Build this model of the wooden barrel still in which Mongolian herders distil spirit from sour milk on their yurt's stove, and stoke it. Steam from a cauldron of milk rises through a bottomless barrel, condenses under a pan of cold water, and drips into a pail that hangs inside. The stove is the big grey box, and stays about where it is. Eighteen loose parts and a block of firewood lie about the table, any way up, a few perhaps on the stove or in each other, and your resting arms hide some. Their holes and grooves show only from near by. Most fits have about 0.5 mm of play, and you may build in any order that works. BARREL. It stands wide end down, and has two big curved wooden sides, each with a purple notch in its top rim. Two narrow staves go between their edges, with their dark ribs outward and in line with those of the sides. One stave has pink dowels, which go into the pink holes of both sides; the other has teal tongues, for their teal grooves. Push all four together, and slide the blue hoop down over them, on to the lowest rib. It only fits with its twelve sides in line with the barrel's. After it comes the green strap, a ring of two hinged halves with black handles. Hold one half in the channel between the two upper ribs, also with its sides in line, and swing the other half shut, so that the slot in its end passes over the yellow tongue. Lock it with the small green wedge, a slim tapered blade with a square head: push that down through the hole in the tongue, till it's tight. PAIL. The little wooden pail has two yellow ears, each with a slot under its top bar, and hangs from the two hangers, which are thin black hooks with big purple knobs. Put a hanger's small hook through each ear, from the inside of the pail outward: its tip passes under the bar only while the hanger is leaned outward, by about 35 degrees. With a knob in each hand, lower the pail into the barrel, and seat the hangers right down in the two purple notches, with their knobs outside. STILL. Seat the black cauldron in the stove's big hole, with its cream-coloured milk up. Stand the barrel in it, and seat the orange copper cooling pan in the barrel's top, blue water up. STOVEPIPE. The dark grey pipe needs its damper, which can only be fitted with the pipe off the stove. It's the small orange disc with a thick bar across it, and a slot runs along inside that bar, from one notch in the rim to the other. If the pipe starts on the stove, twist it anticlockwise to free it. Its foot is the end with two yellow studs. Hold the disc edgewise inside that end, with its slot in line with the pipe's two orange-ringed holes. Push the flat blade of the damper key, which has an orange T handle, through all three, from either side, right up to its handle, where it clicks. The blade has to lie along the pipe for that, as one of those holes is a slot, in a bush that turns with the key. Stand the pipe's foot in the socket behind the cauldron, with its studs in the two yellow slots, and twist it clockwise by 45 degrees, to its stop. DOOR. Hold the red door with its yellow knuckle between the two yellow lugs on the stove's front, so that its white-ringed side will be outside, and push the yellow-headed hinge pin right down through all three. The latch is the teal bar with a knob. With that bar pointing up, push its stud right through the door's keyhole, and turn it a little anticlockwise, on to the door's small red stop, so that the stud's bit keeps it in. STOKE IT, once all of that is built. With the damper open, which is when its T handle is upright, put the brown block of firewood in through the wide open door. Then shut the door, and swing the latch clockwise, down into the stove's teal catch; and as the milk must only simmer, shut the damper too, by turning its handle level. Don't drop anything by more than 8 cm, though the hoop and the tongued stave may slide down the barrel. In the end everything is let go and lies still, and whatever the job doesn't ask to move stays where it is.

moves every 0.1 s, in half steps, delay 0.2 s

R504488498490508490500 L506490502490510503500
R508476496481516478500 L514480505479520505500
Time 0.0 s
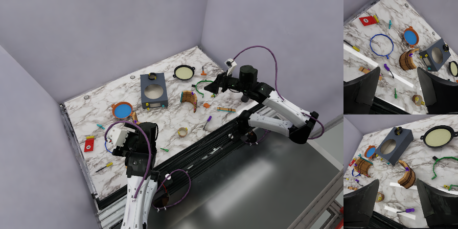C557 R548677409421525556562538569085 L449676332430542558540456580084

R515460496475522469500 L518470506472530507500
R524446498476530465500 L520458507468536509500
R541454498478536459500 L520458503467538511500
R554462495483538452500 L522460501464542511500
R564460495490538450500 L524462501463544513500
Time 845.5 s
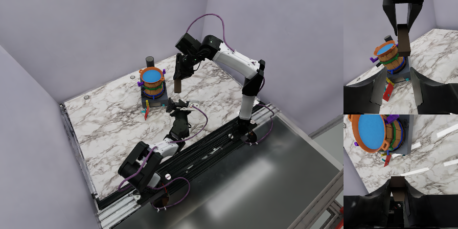C557 R505667412456581539590539519028 L503676384493480598590541515052

R478516509503506500490
R481516508
R481516508
R481518508
R482516507
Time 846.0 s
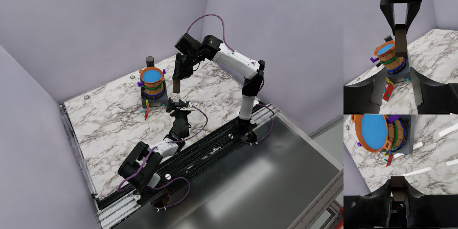C557 R504666411455581539589541517028 L503675384493479598590541515052

R485508506
R488500506
R494496505
R496496502
hold
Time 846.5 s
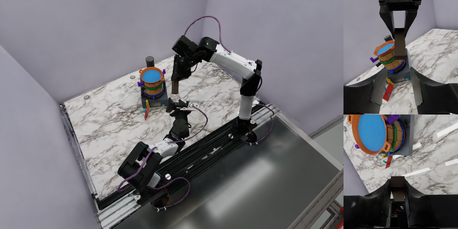C557 R502668412457581540590540516028 L503676384493480598590541515052

hold
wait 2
L500498507
L499496512503500500500
L498496516
L494502518
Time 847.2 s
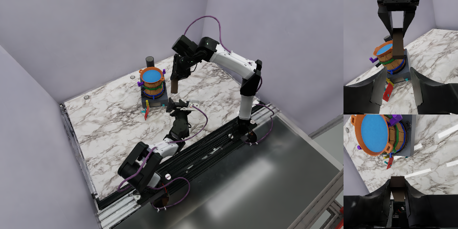C557 R501668412457580541590541516028 L503675384494479598590541515052

L495504521
L496506522
L498506516
L499510512
L500510507
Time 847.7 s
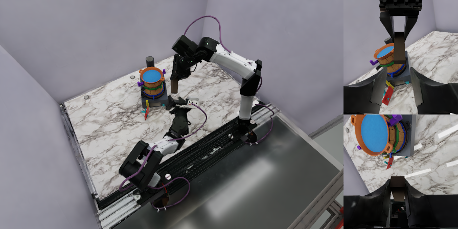C557 R501668412457580541590541516028 L503674386493478597590540515052

L498510506
L498510506
L498510506
L496510505
L498504503
hold
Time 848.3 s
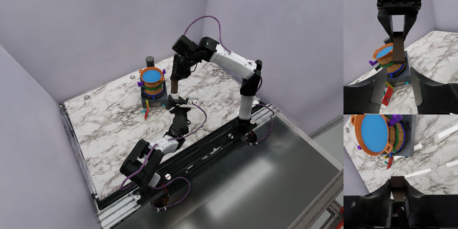C557 R501668412457580541590541516028 L503674387494479597590541515052

hold
hold
L499496504
L499496512
L500496517
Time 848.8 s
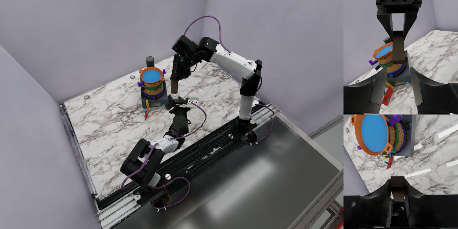C557 R501668412457580541590541516028 L502675388493479598590541515052

L500496520
L501496518
L501498518
L501500518
L503504520
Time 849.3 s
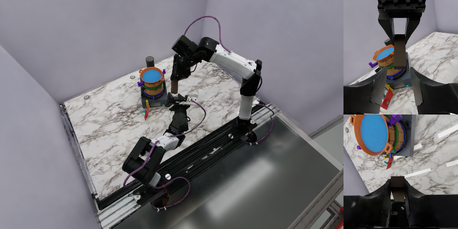C557 R501668412457580541590540516028 L502673390493478597590540516052

L502508514
L502510514
L502510514
L502510514
L503510510
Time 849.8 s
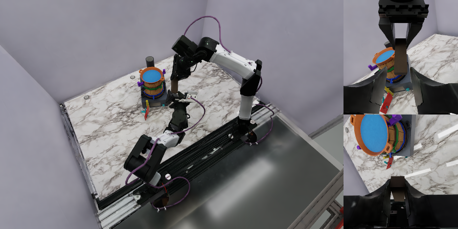C557 R501668412457580541590540516028 L502672394492476597591539517052

L504512505495502504500
L503512502
L502512501
L502512501
L502512501
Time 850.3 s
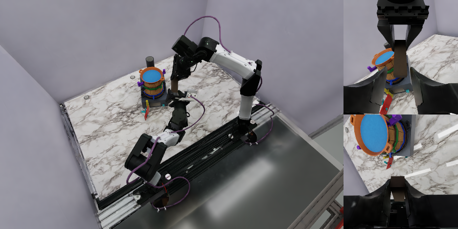C557 R501668412457580541590540516028 L502672395493476597591539516052

L500510500
L500506500
L500504500
hold
hold
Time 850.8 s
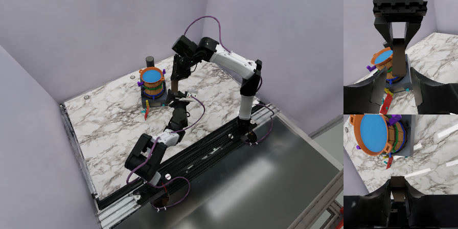C557 R501668412457580541590540516028 L502673395494478597590540515052

hold
L498500499500498500464
L500500500500500500464
L498500499500500500475
L498500499500498500489
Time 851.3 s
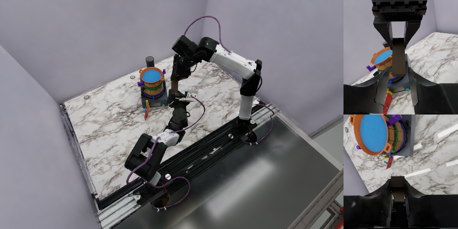C557 R501668412457581541590540516028 L502673395494478597590541515035

L498500499500498500489
L498500499500498500489
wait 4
R500500500500500500516
R500500500500500500516
R500500500500500500514
hold
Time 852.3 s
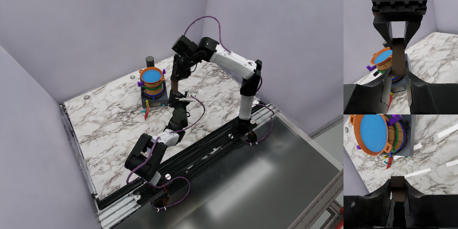C557 R501668412457580541590540516035 L502673395493479597590540515028

R499504502
R499506502
R499506502
R500500500
R502496497
R505490494
R505486494
R506476492
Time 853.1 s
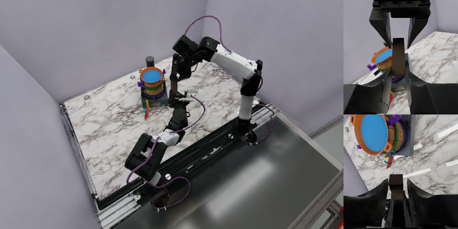C557 R502668412457581541590540516043 L501673395492479597590540516028

R508468493
R516452485
R527442477
R523452482
R516474492
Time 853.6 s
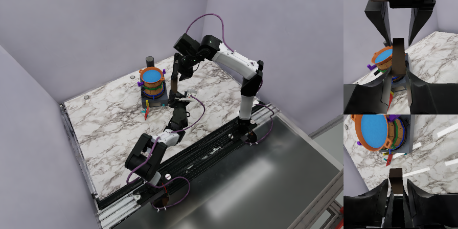C557 R504664409456581540590540517043 L501673395492479597590540516028

R510496503500506497500
R505500506501506498500
R500496507
R500496507
R500496507
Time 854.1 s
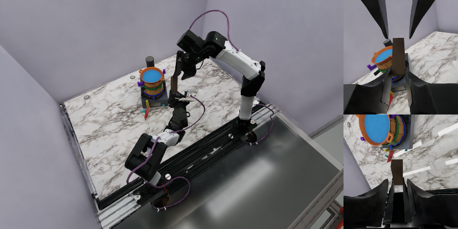C557 R506660407456581539590541517043 L501673395492479597590540516028

R500496507
R498496506
R498496503
hold
hold
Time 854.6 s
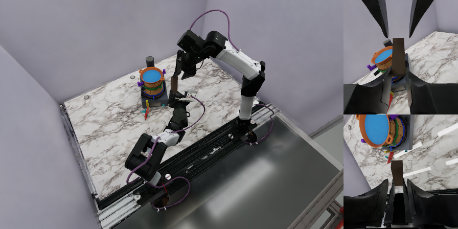C557 R506659407456580540590541516043 L502673395493479597590541516028

R497506500
R498506499
R498506499 L492528497494502501490
R497506500 L483556492488504503490
R498506499 L478582489481508506490
R498506499 L469604482475506507490
R498506499 L469608477472508504490
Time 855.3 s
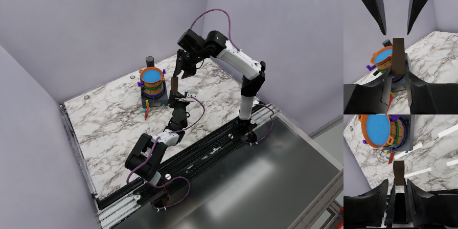C557 R506658408456580541590541516043 L501675395494480598590542514028

R500504500 L473604475473508503490
R500504500 L473604470470508500490
R500504500 L471604466471506499490
R500504500 L470602463470506497490
R500504500 L468600459470504493490
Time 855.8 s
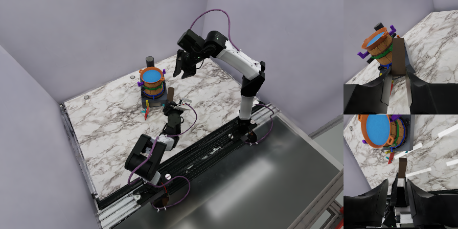C557 R506658407456580541590541516043 L496692392499494600588548504028

R500504500 L467598458471502489490
L465594457472498484490
R500504500 L459594465472494474490
L454592471474488468490
L464574478479490472490
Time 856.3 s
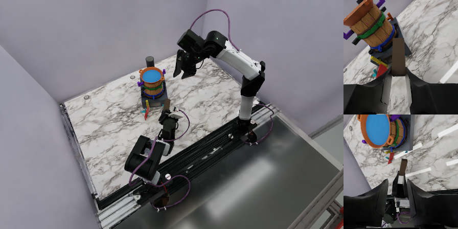C557 R506659407456580541590541516043 L490707386501509600588547495028

L466574485481486466490
L469562492486484462490
L472552494488484466490
L471540499492484467490
L478526503498484466490
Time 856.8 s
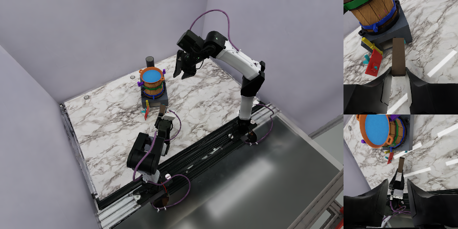C557 R506659407457580541590541516043 L483719384496521598595531497028

L475524507499482467490
L481516506499486474490
L484506511502488477490
L485498514505488476490
L482500517505486476490
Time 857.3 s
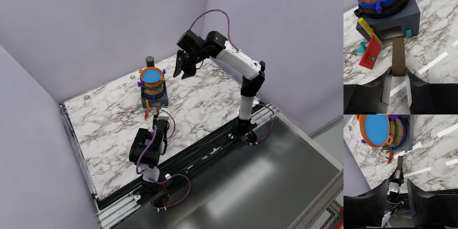C557 R506659407457580541590541516043 L479725384492526596599517504028

L482502517505486476490
L482502517504486478490
L486498515504488481490
L489496512505490486490
L494496508503492490490
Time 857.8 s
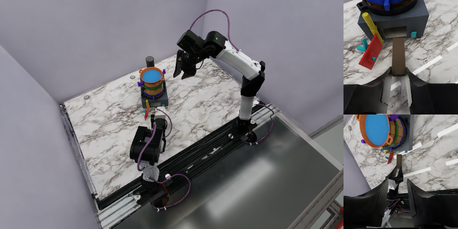C557 R506659407457580541590541516043 L477726386489527596599507510028

L494498505503494492490
L494496505502494494490
L492498504502494494490
L492498504501494496490
L493500502
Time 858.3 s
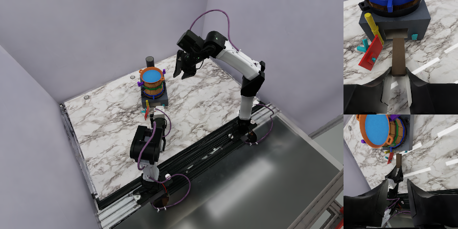C557 R506659407457580541590541516043 L477726387488526596599503511028

hold
L497502498
L497504498
L497504498
L497504498
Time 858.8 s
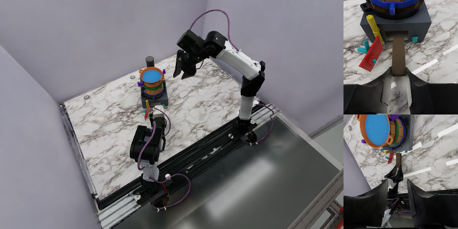C557 R506659407456580541590541516043 L476725388488526596599501513028

L498504499
L500504497
L500504497
hold
hold
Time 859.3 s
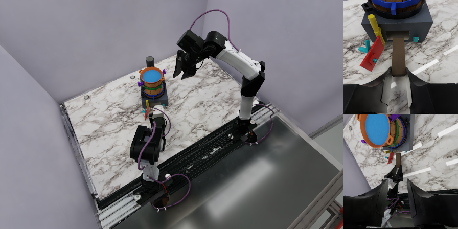C557 R506659407456580541590541516043 L476726388487526596599501513028

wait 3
L500500507
L498500513
L497498520
L495498524
L498498519
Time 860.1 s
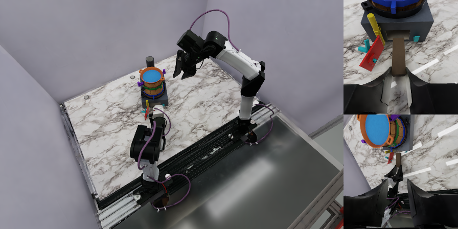C557 R506659407456580541590541516043 L476726388486526595599501514028

L501500516
L502500514
L502500517
L501498518
L504500515
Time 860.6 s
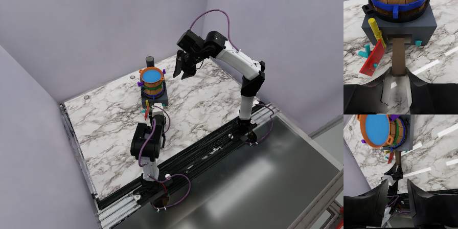C557 R506659407456580541590541516043 L475726392485526595599501515028

L504500508
L505500504
L505500504
L505500504
L505500504
